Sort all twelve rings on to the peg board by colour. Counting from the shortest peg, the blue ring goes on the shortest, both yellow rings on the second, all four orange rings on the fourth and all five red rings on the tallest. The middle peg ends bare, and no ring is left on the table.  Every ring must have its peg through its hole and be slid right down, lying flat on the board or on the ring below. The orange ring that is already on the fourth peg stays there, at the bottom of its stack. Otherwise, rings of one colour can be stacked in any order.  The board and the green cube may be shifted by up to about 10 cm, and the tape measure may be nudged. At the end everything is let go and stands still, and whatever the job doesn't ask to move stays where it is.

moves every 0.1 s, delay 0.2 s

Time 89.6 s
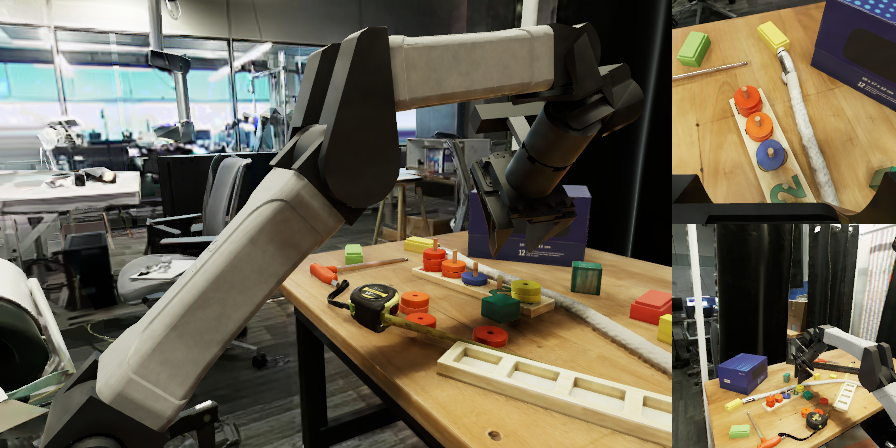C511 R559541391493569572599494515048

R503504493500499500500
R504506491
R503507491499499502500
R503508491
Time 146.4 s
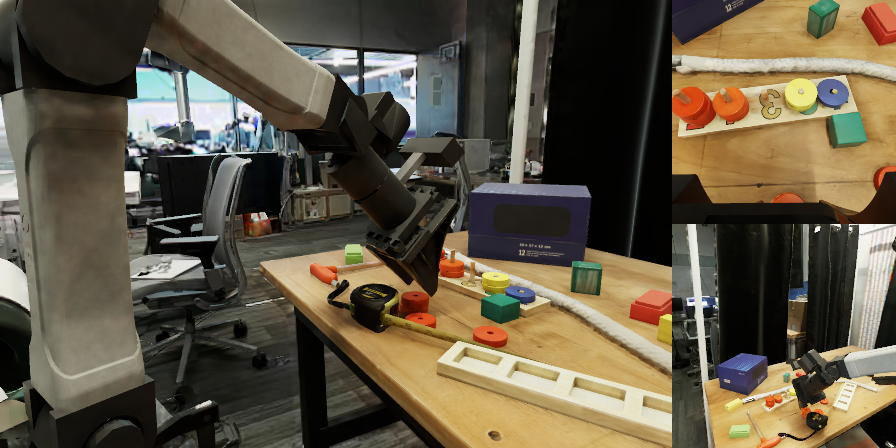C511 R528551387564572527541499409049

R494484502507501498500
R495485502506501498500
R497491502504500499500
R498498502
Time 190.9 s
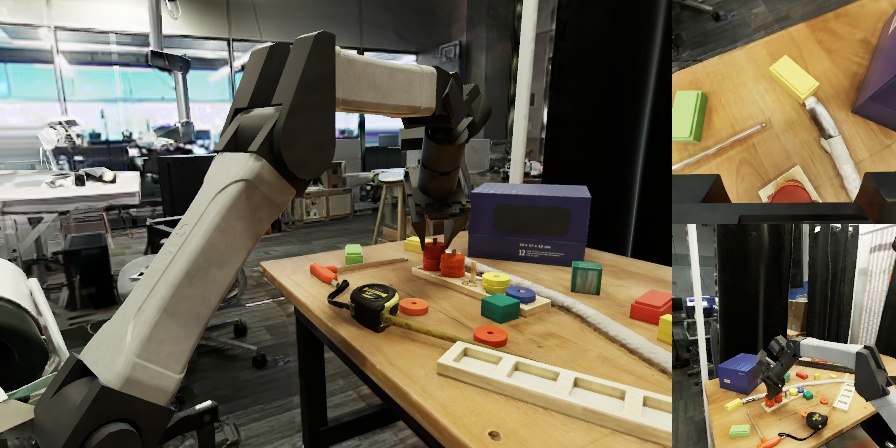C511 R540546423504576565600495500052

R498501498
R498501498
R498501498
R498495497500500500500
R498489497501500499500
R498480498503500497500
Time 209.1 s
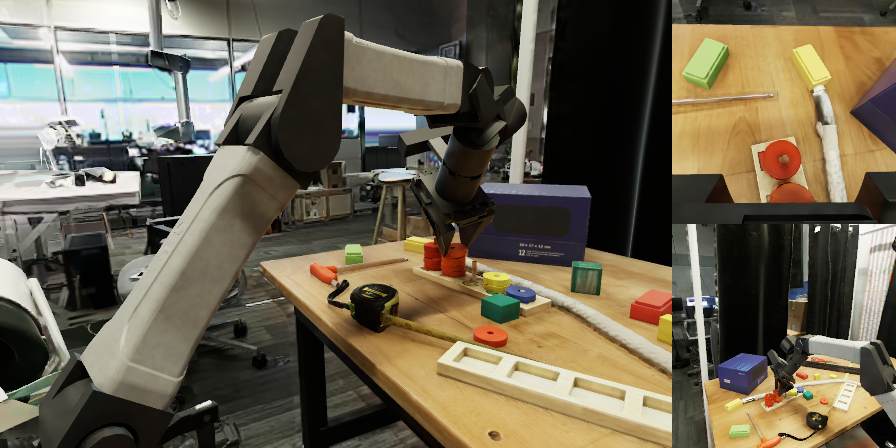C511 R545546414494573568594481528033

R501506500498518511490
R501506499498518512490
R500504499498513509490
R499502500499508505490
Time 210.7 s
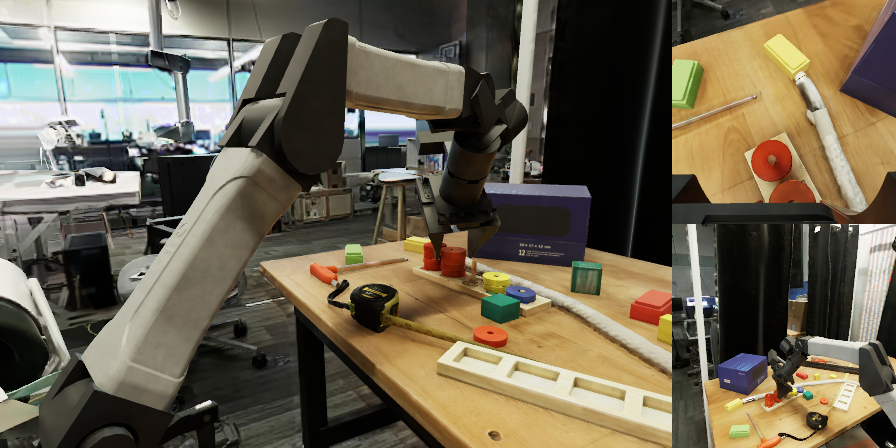C511 R545548413499575567600496506050

R499489501
R499482500503500497500
R498475500504500495500
R498470499505500495500
R497464499505500494500
R499456490507502492500
R501450480508505491500
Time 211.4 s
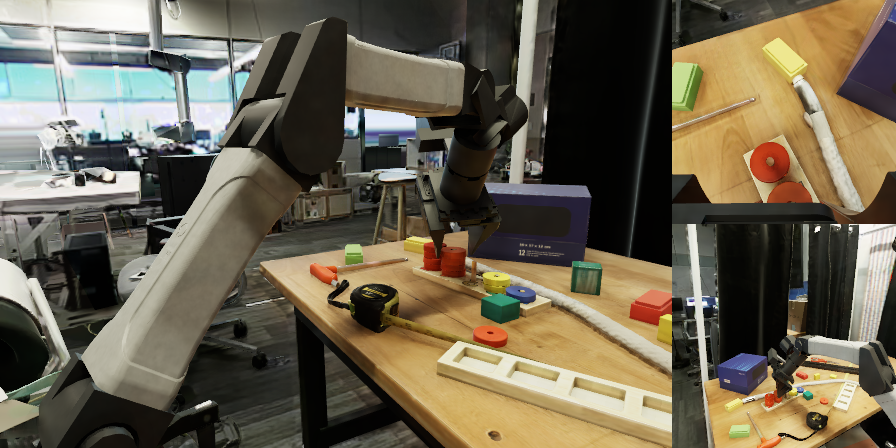C511 R545546414500574567600494506050

R502455466507509493500
R504467455505512496500
R504481451503514498500
R500491464501510500500
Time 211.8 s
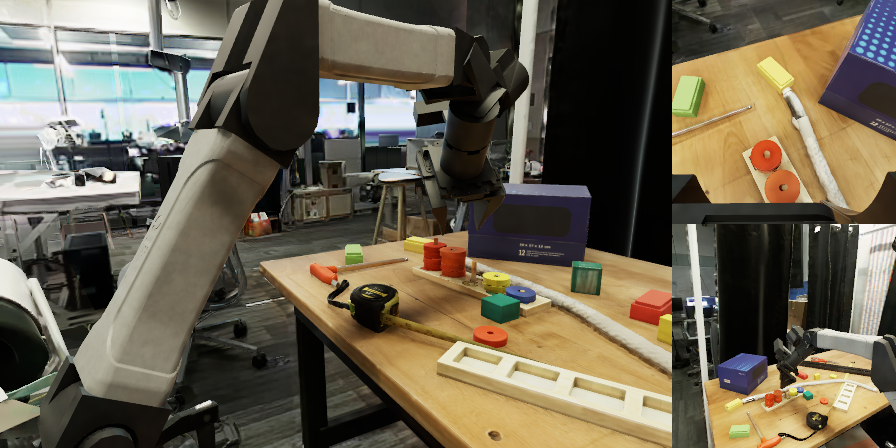C511 R547534406511568572599486498050

R496497465501510501500
R494499463502510500500
R493500454502513501500
R495496464502510500500
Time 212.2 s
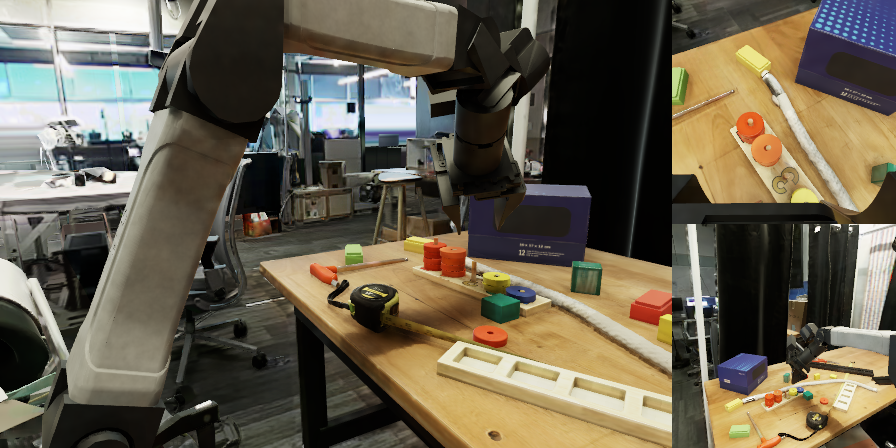C511 R548535395518568571598487487050

R493499466502510500500
R490505465502510500500
R486511458501512502500
R490506466501510502500
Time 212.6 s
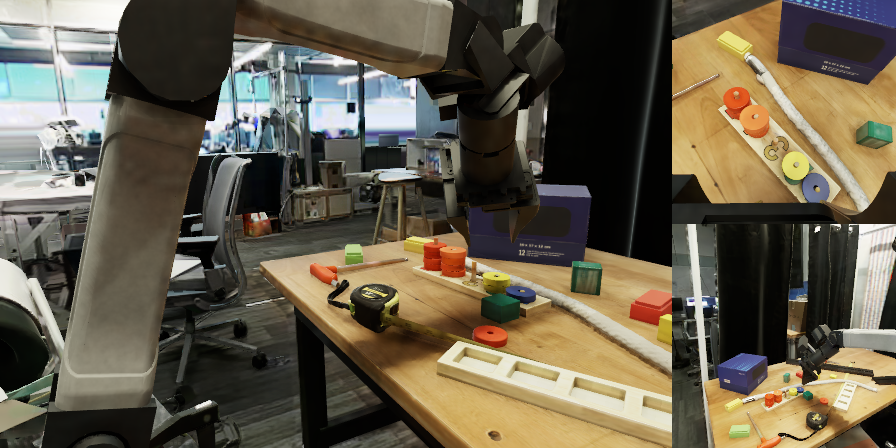C511 R548537384526567569596488476050

R489508470501509502500
R488511474501508501500
R485514473501508502500
R487512475501508502500
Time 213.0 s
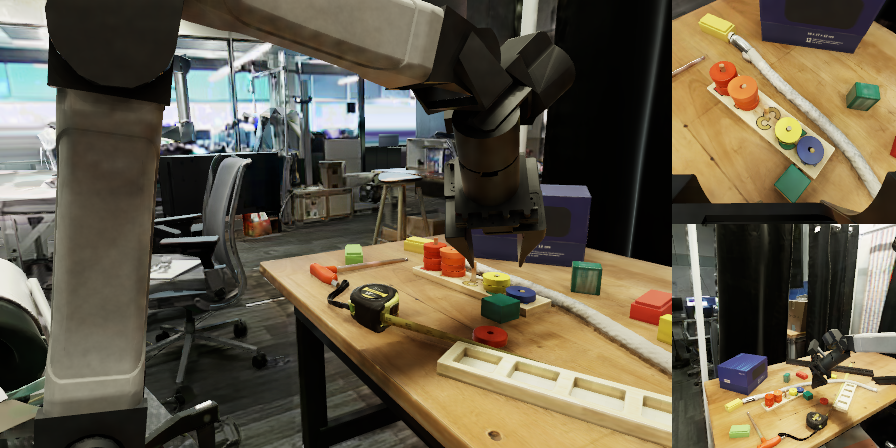C511 R547541374531568566593491466050

R488509479501507501500
R490507484500505501500
R491507488500503501500
R492506491500503501500
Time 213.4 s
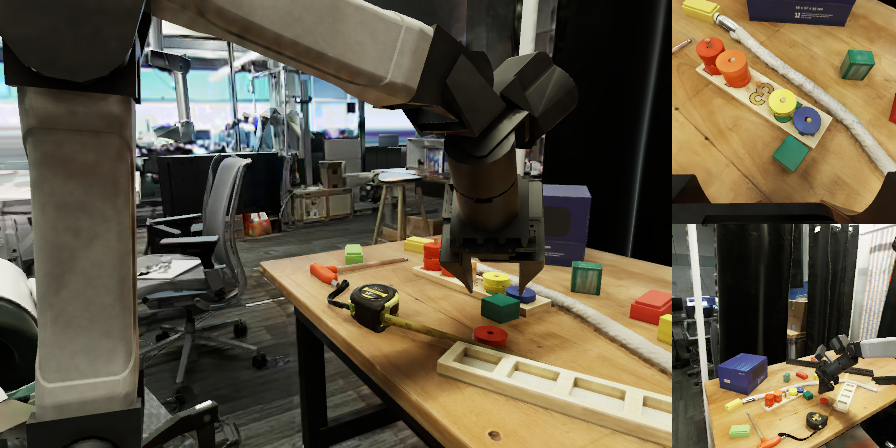C511 R545546367534569564591493459050

R491507491
R492506492500502501500
R492506491500502501500
R492505492
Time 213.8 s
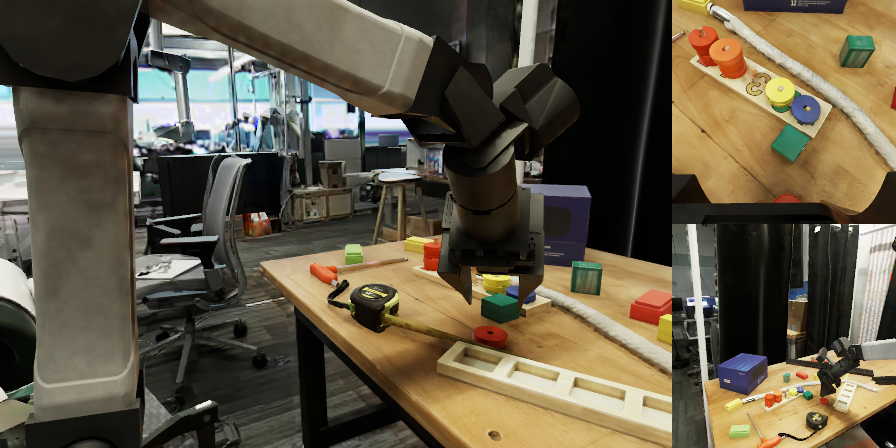C511 R544549366534570563590495457050

R492505493
R493502495
R494499496
R494499496
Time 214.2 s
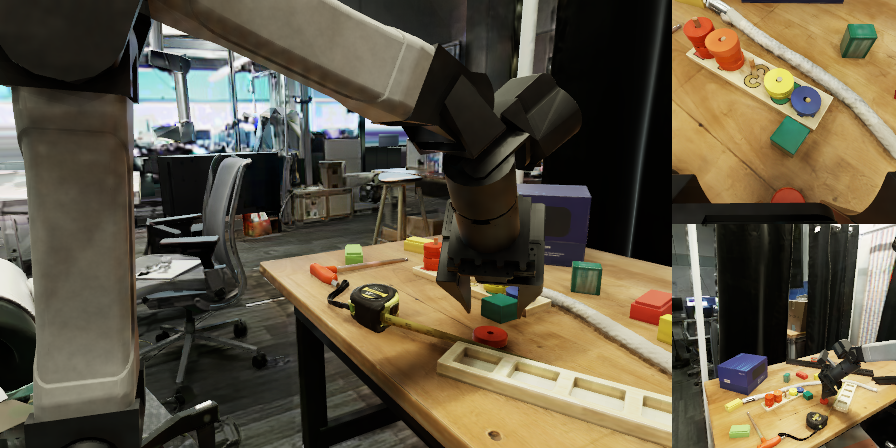C511 R544550365533571562590496457050

R494499496
R494499496
R495498496
R497497498
R498498499
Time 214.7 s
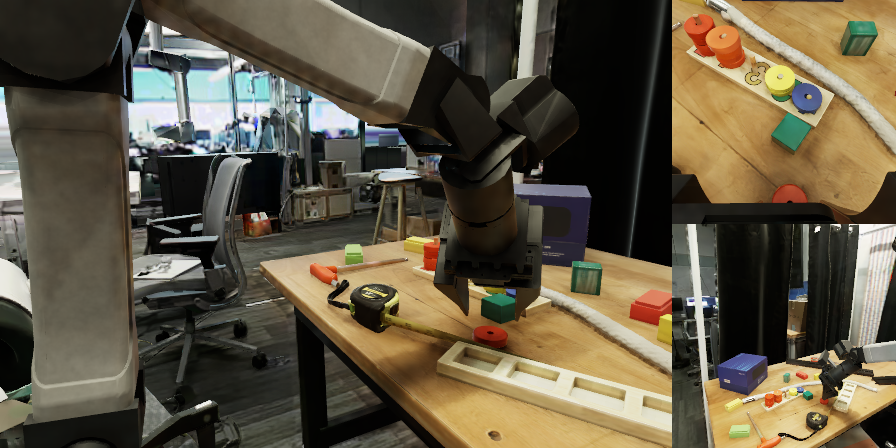C511 R543550364534571562590496456050

hold
hold
hold
hold
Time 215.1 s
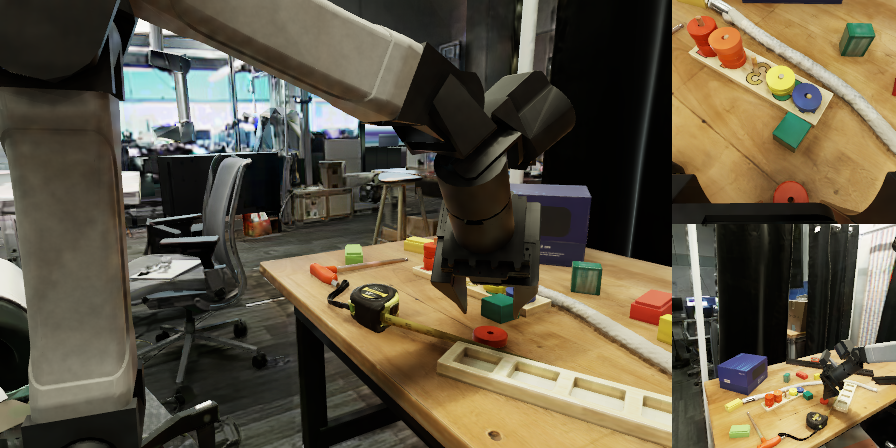C511 R542550364534570562590495456050

hold
R501506502500500502500
R503511503499501504500
R503515503499500505500
R503515503499500505500
R503515503498500504500
R503514503498500504500
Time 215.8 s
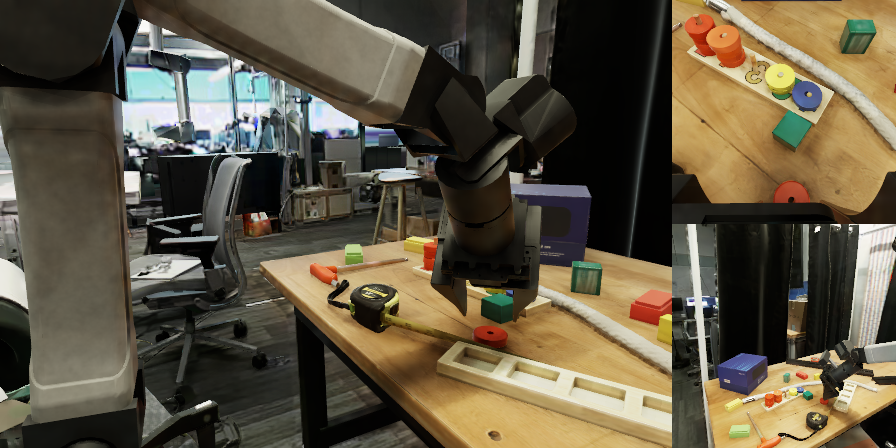C511 R542552364533571562589497455050

R503515503498500504500
R503517503498500505500
R503516503498500504500
R503513503499499503500
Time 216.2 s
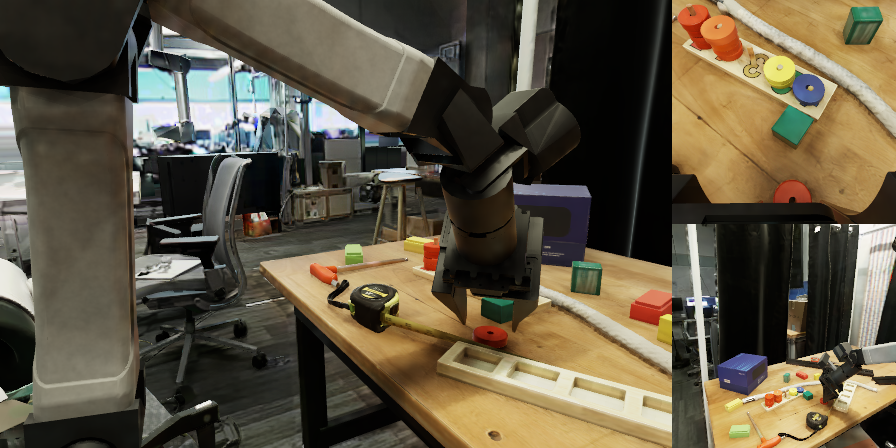C511 R542554364532572561589499455050

R503510503
R503509503
R502509503
R502509503
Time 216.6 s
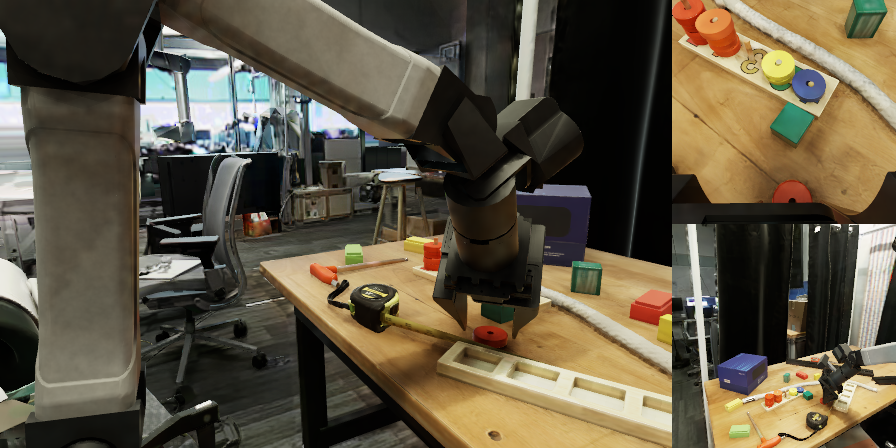C511 R542555364531573561589500455050

R502506503
R502501503
R503499502
R503499502
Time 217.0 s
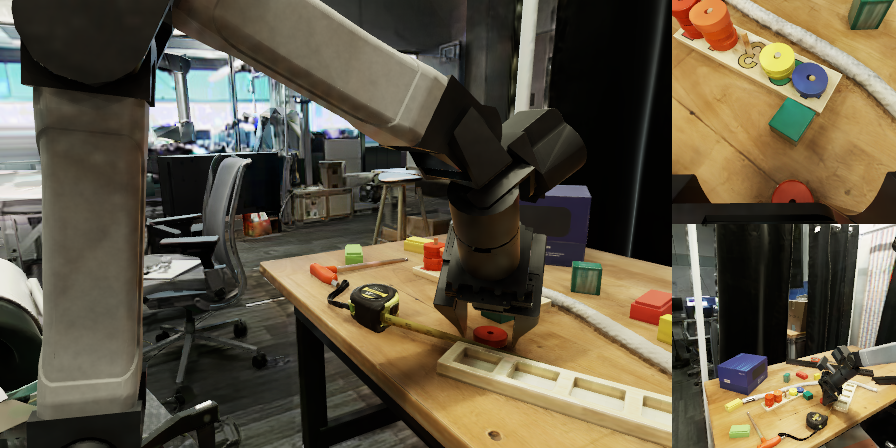C511 R542558364530574560589501455050

R502499501
hold
hold
hold
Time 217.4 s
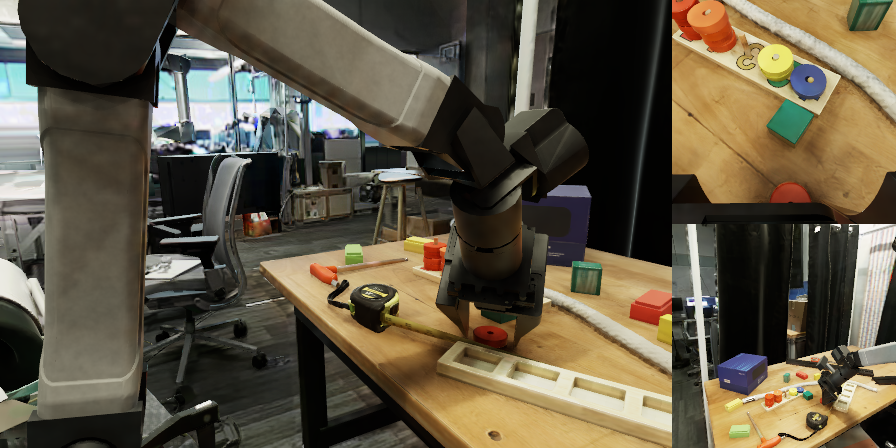C511 R543558364530574561589501455050

R500499501500500500469
R500499500500500500469
R500498500500500500483
R500498500500500500487
R500493500500500498487
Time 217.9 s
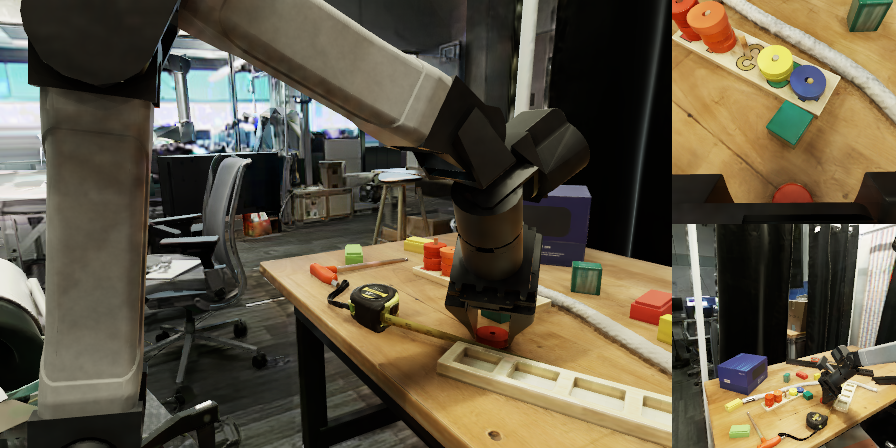C511 R543558364529574561589501455033

R500488500501500497487
R503476503502499494490
R505463506503498490490
R510447517503493486490
R511435527503488483490
R511432540503483482490
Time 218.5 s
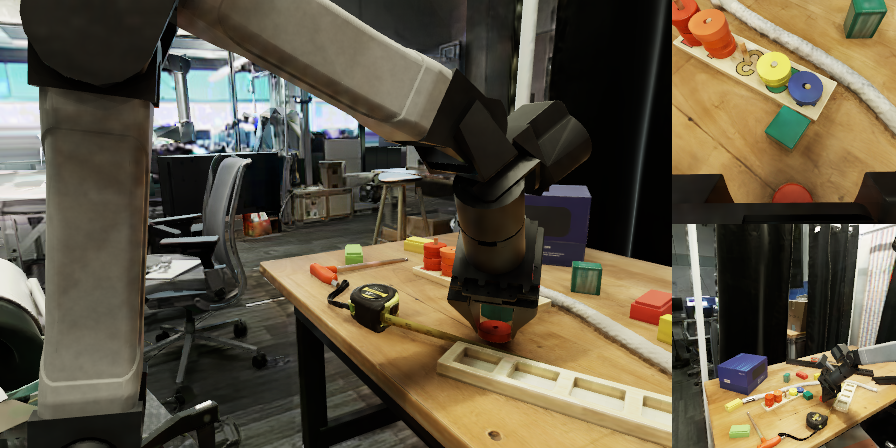C511 R545553365531573561590499456033

R508438546503480483490
R504453549501479486490
R502468550499478490490
R498481548497479492490
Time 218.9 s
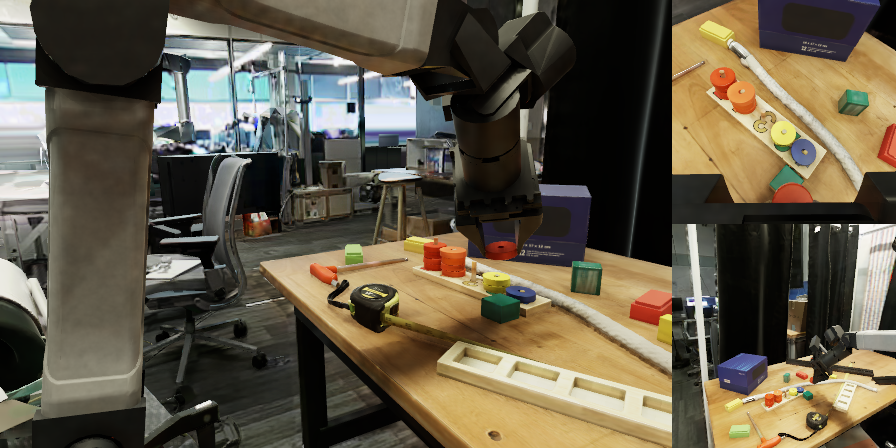C511 R549531379531564570595483473033

R497484547498479492490
R496487537499483493490
R494489537499483493490
R491492539499483494490
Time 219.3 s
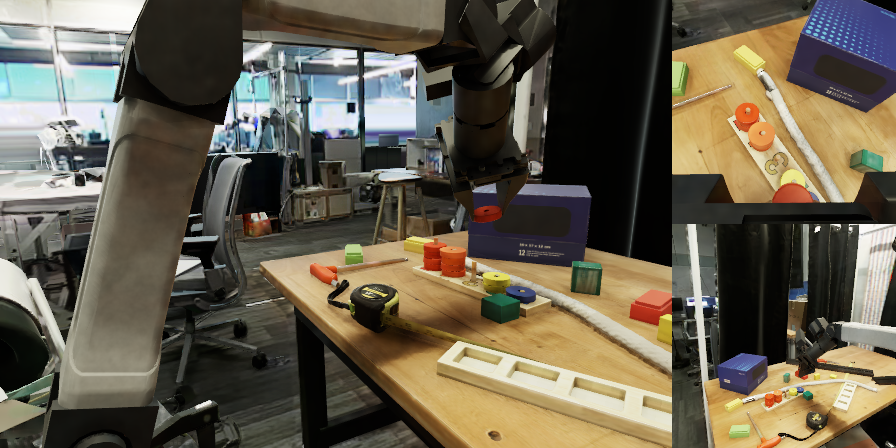C511 R549527394520565573597478494033

R491495535499485495490
R488501537498484496490
R487506537498483497490
R489507535498484497490
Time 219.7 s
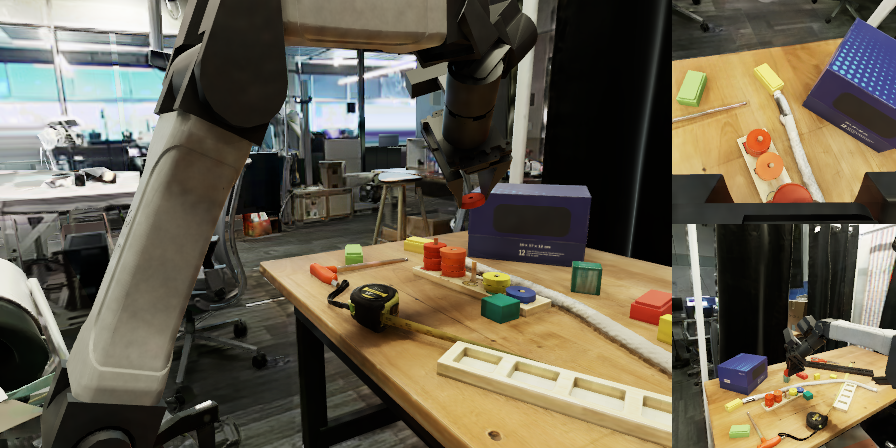C511 R547525404511566574596474509033

R487514532498485498490
R488516527498487499490
R489517522498489500490
R490515519498491500490
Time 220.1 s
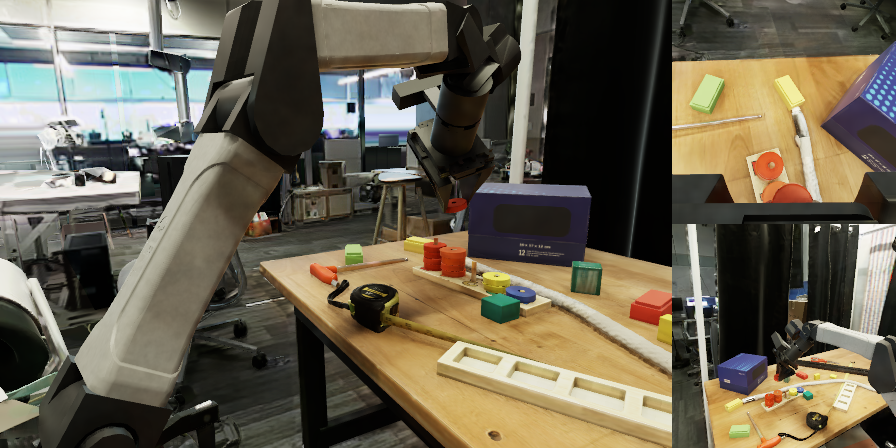C511 R544530415500568573594474524033

R491512516498493500490
R493509512499494500490
R494508509499496500490
R495509506499497500490
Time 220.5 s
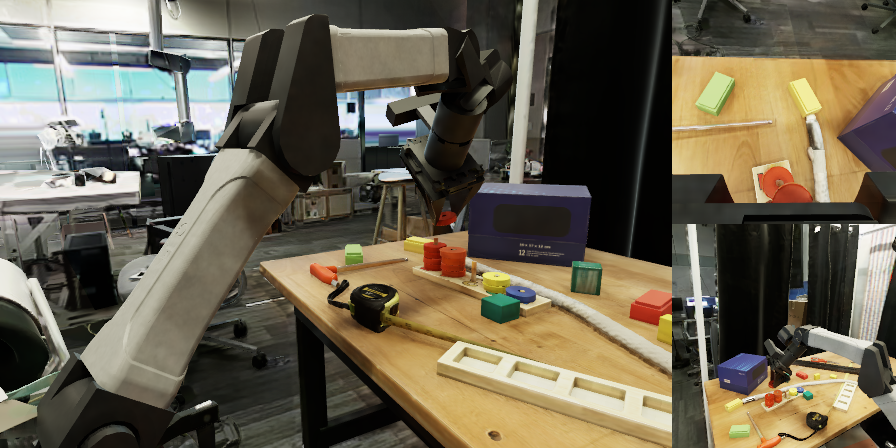C511 R542535419494570571592476531033

R495509505499497501490
R495511505498497501490
R495513505498498502490
R494511505498498502490
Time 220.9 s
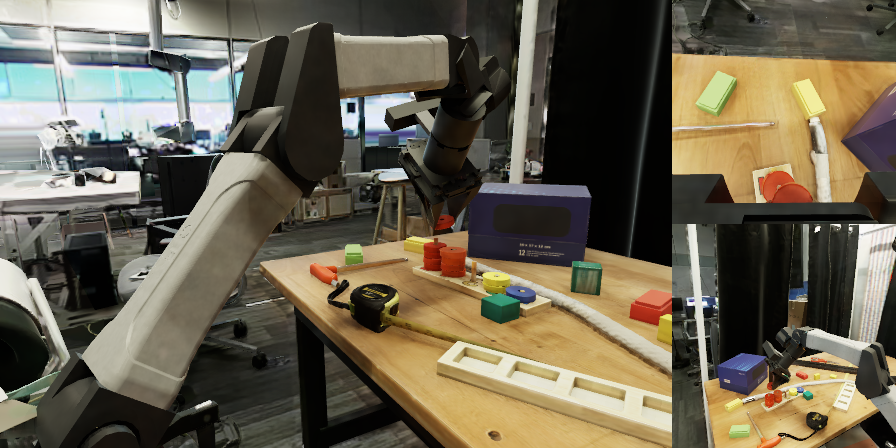C511 R542537420493571570592477533033

R494506504
R495503504
R495501504
R495501504
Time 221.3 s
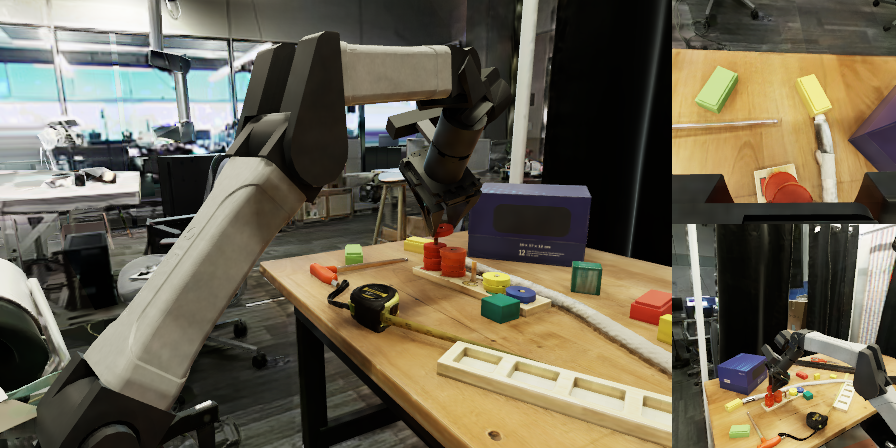C511 R542540420491572569592479534033

R495501503
R495501503
R496501503
R497501502
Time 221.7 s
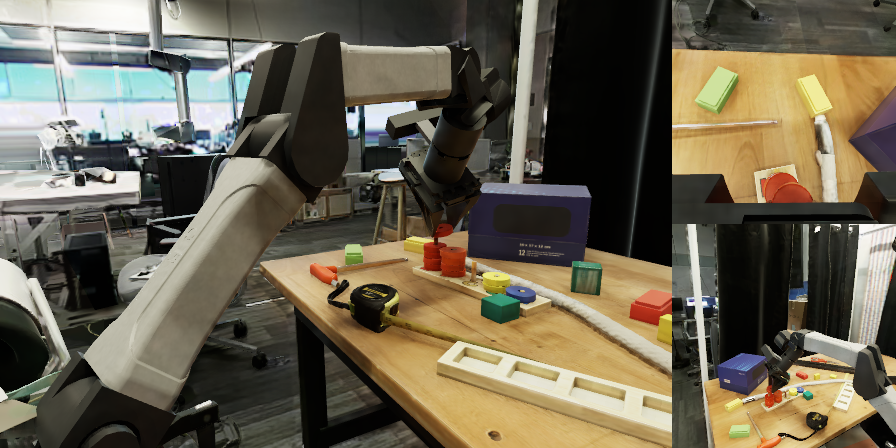C511 R541540421491572569592479534033

hold
hold
hold
hold
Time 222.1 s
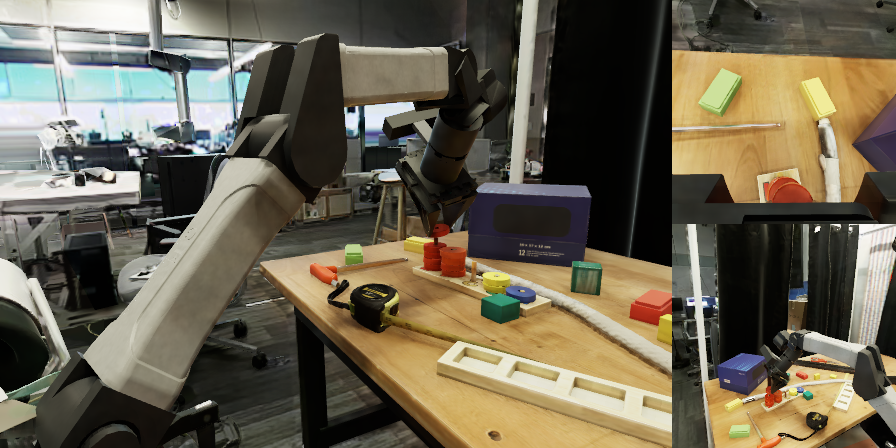C511 R540540421490572569591479535033

R498500500501499501490
R495501501501498503490
R495503501501499503490
R497504501
R499506500499500502490
R499509499
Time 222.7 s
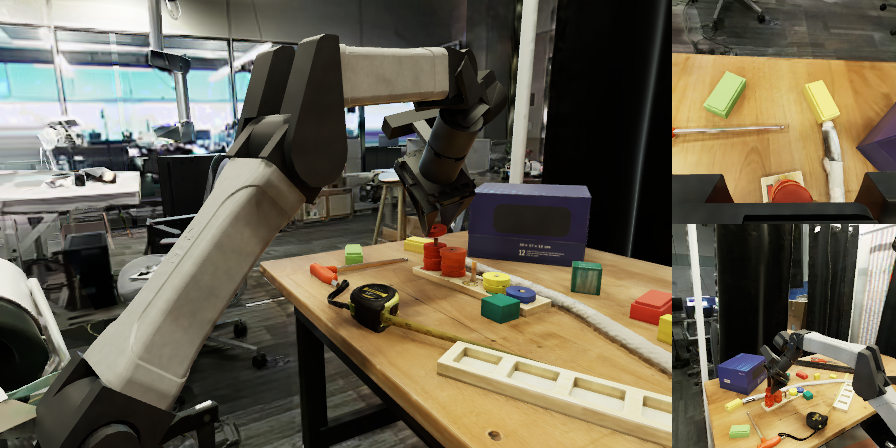C511 R539540422488571570591480536033

R500510499
R500509500
R500507500
R499507499
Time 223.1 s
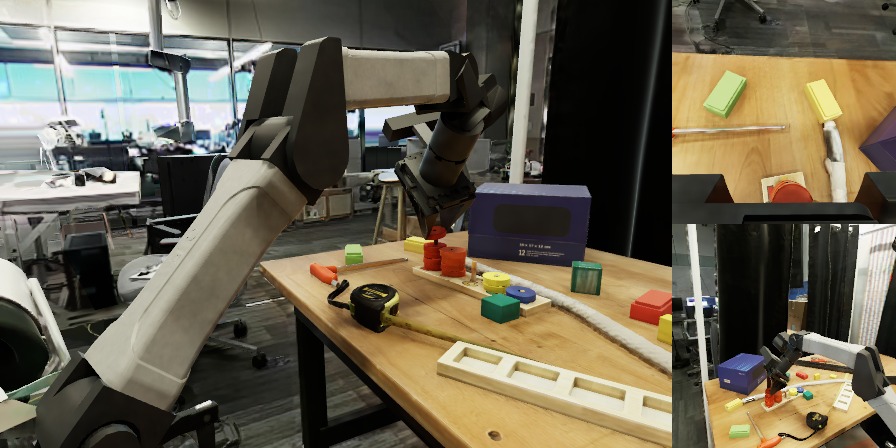C511 R539541422487571569591481536033

R499507499
R498507498
R498507498
R498507498
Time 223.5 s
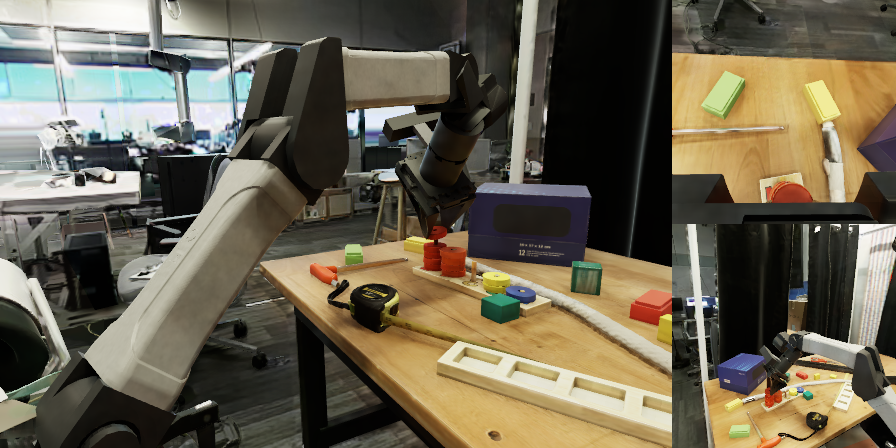C511 R539541422487571569591481536033

R499505498
R499502499
R499502498
R499501498
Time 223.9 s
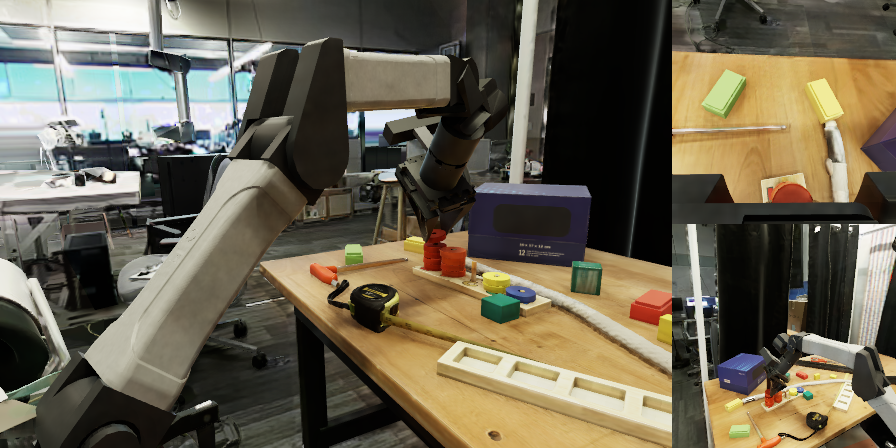C511 R539543422486571569591482537033

R500498499
R501496500
R501496500
R501496500
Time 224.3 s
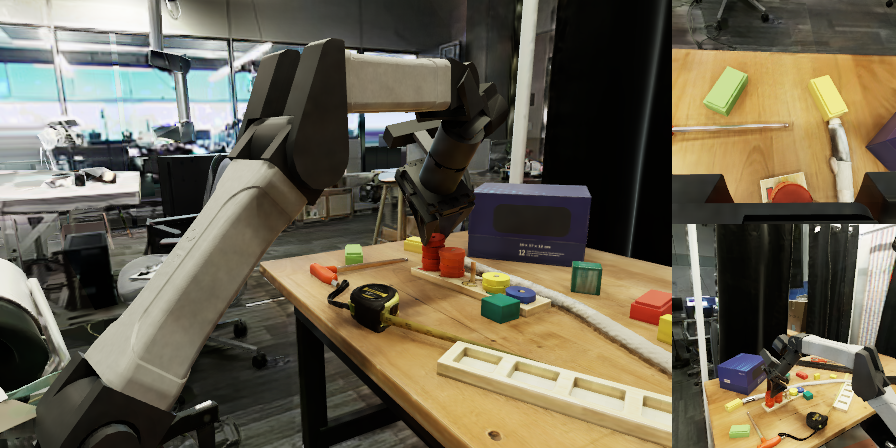C511 R539544422486572568591483537033

R501496500
R501496500
R501496500
R501499500500500500490
R500502500499500501490
R500502501499502503490
R501503501499505504490
R502504502499509506490
R502506502498511509490
R502507502498513510490
R502507502498513510490
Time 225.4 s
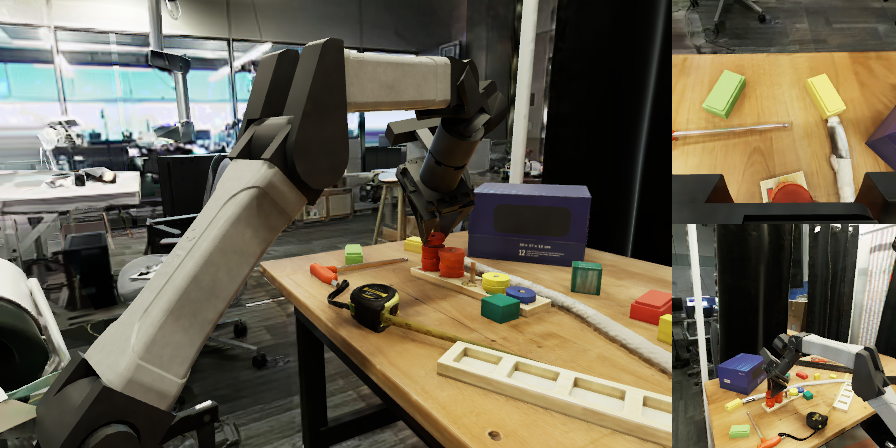C511 R538543421487572568594488531033

R502506503499510507490
R502504502500506505490
R501504502500503503490
R501505502
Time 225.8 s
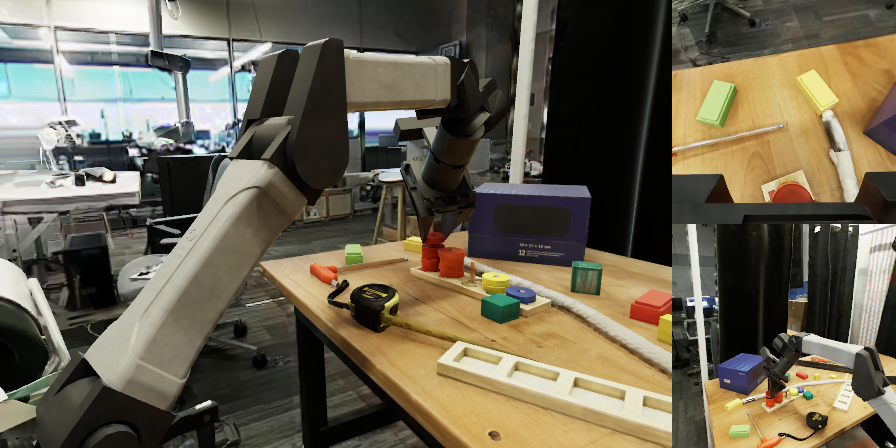C511 R539543422490572569598494521033

R501505502
R501505502
R501505502
R502505502
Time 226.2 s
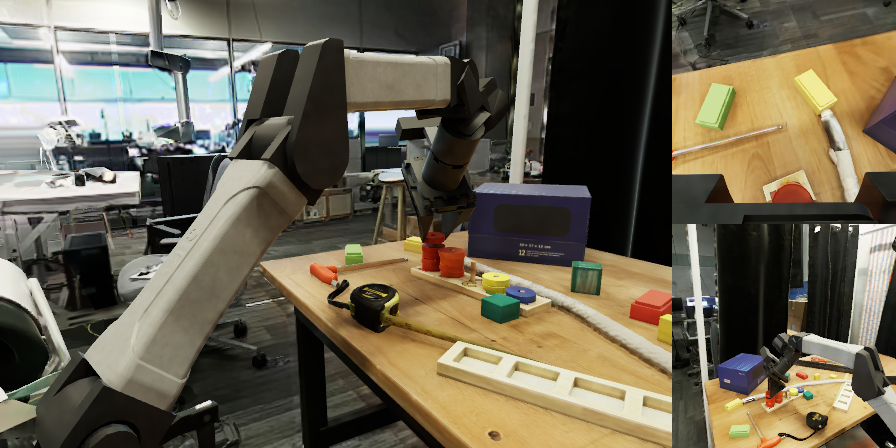C511 R538543422490572569598495520033

R501505501
R501505501
R501505501
R501505501
R501504501
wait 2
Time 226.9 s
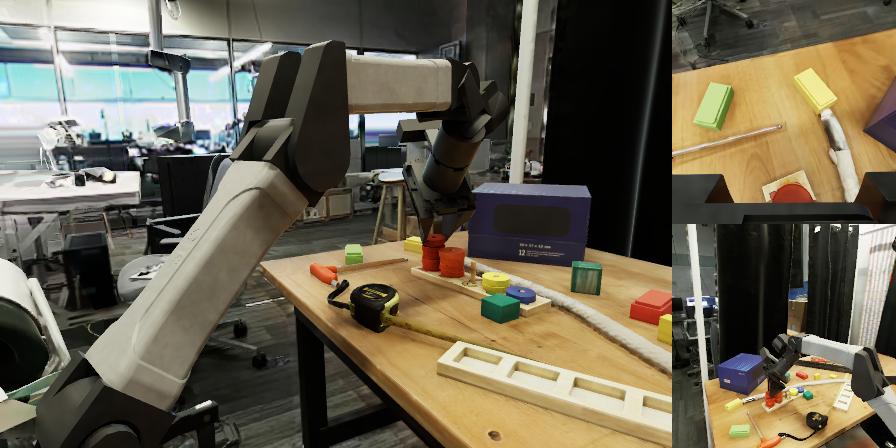C511 R539544422489572569598496520033

hold
R500499500500499500518
R500499500500500500518
R499499500500500500515
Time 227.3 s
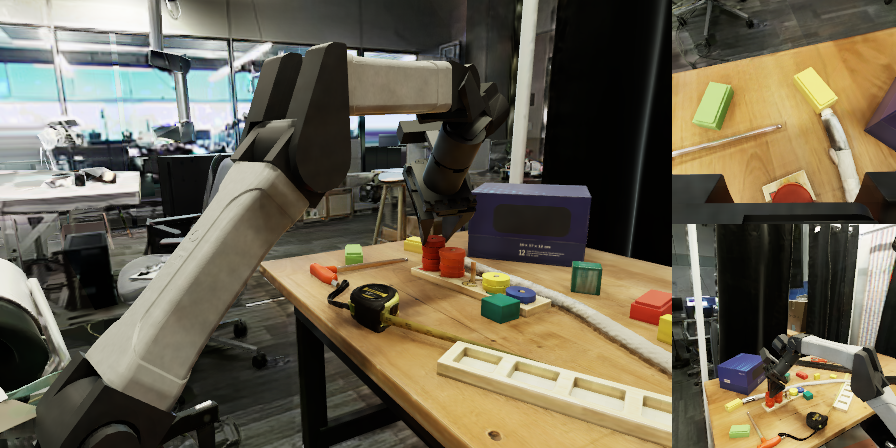C511 R539544422489572569598496520035

R499498499
R499498499
R499498499
R499498499
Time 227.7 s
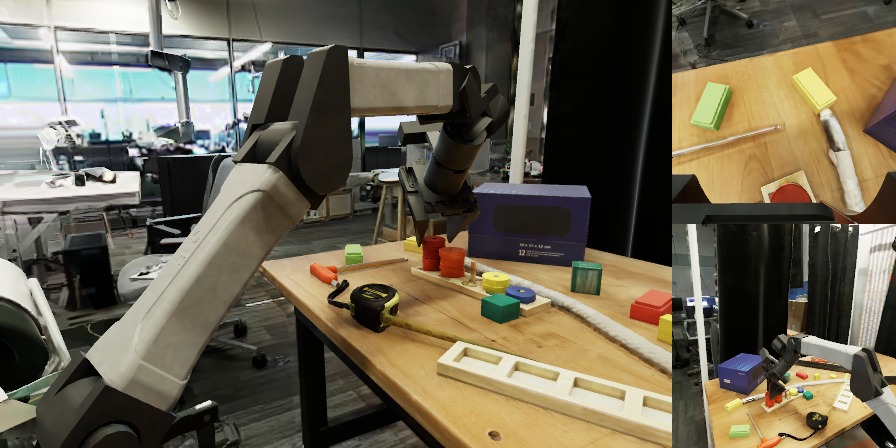C511 R539545422489572569598496520050

R499494499
R498490499501500499500
R500482500503500497500
R500477500504500496500
R499471499505500495500
R499466499506500494500
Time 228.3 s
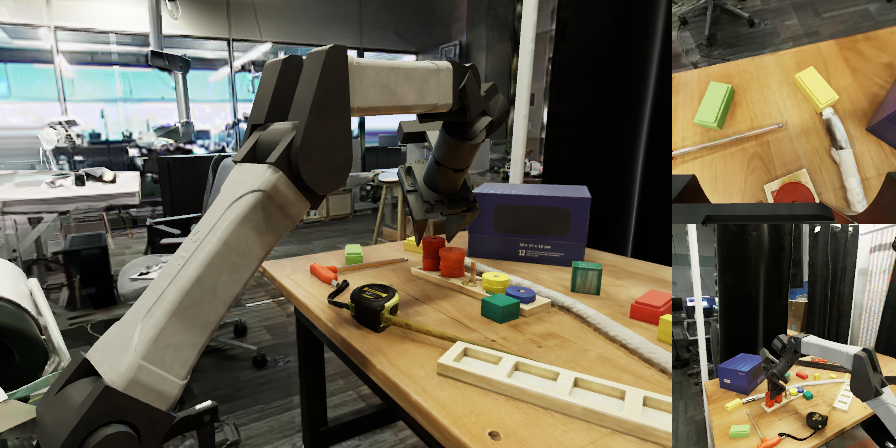C511 R539544422489572568598497520050

R501460489506501494500
R504457480505502494500
R507461468503503496500
R511470456501504498500
R514478455500504498500
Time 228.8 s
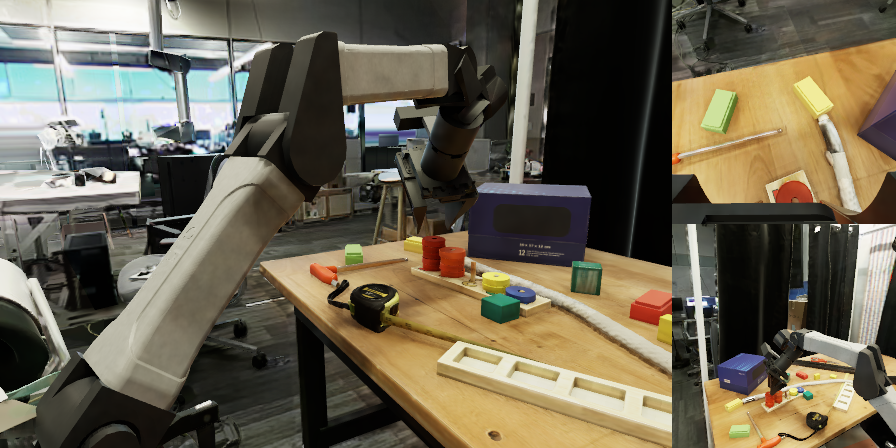C511 R538536419491570570598494519050

R511482454499504499500
R507484455498503500500
R504484458499502500500
R504483460500502499500
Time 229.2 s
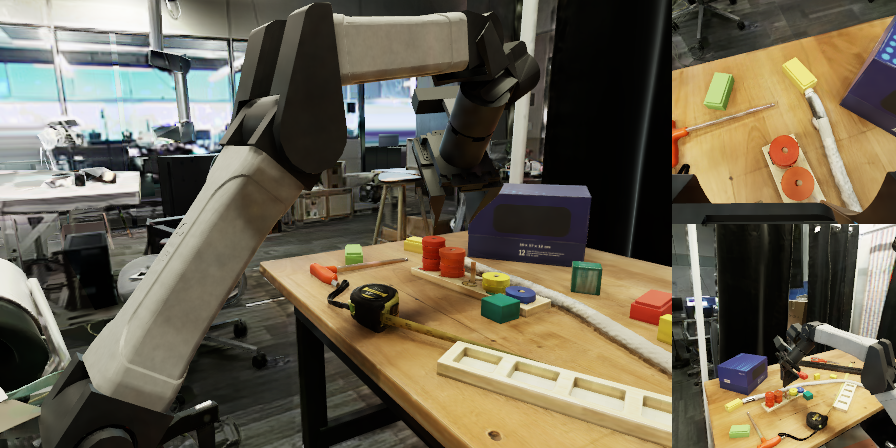C511 R542533405493572569599497513050

R503483463500502499500
R500484467500502499500
R500485472501501499500
R499487476
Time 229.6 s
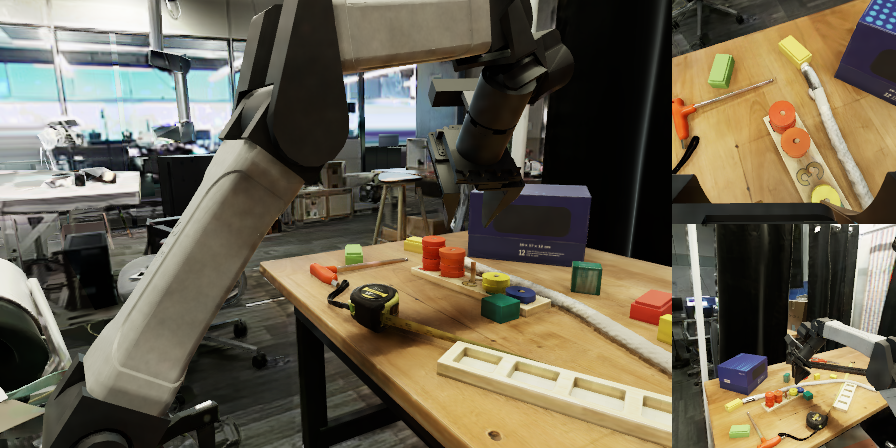C511 R545532394494574567600501509050

R498488479501500499500
R497488482
R497488484501501498500
R497487485
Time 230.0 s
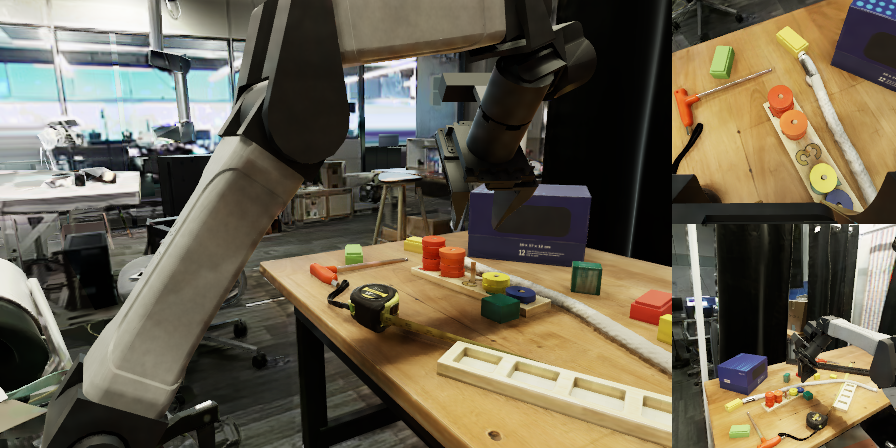C511 R545531389493574567600503507050

R497487484501501498500
R498487484
R497488486500501499500
R497488489
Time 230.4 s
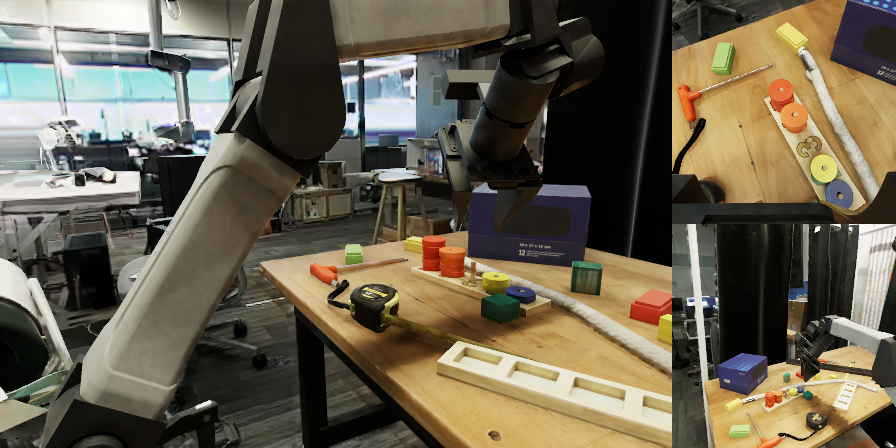C511 R545531386493574567600504506050

R498487493501500497500
R500487494502500496500
R500487494502500496500
R500487494502500496500
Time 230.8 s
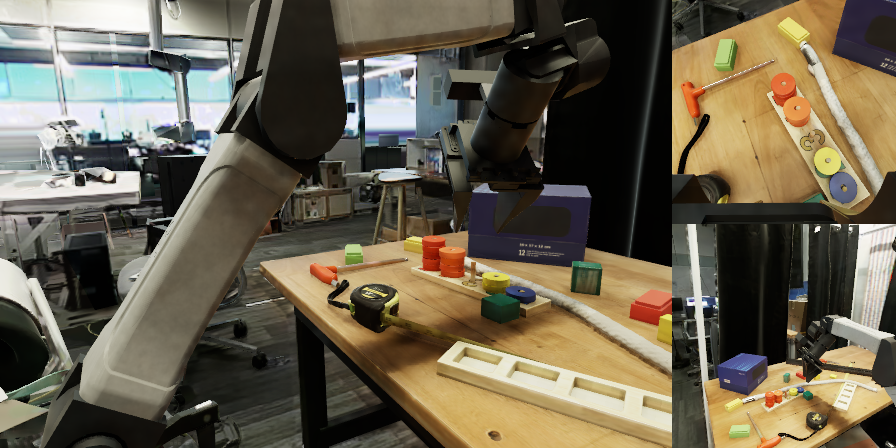C511 R544531384492575566600506506050

R500488495501500496500
R499492497
R499498499
R500503499
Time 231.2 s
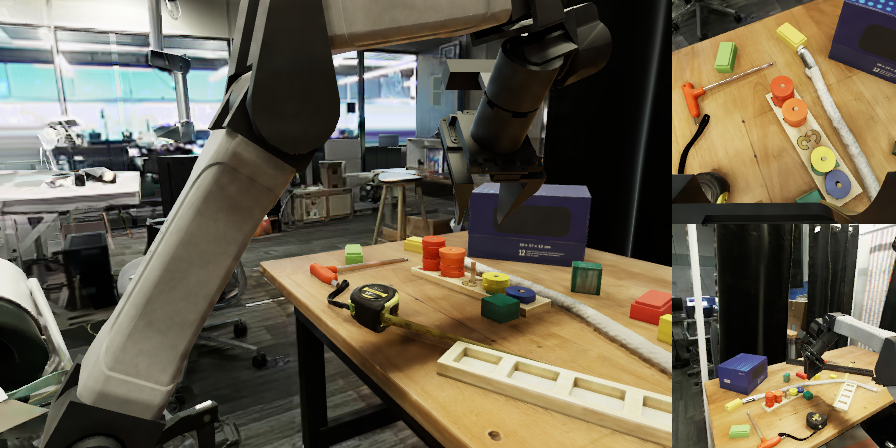C511 R544527383495574567600502506050

R500504499
R500504499
R500503500
R501502500
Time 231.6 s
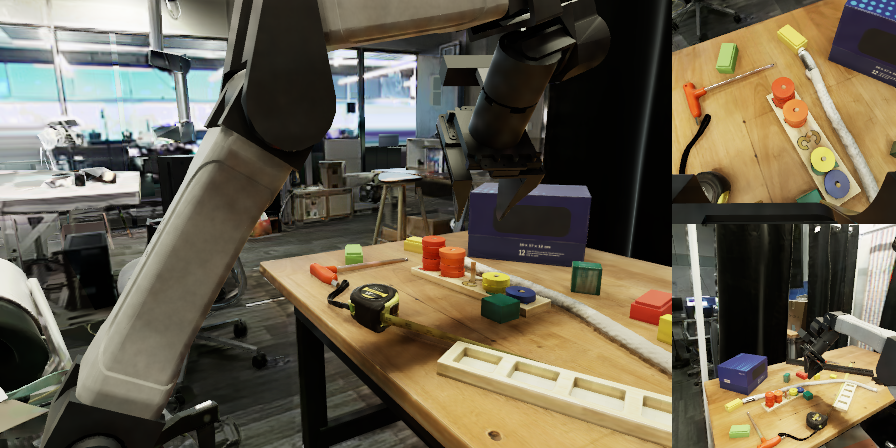C511 R544527383495574567600502506050

hold
hold
hold
hold
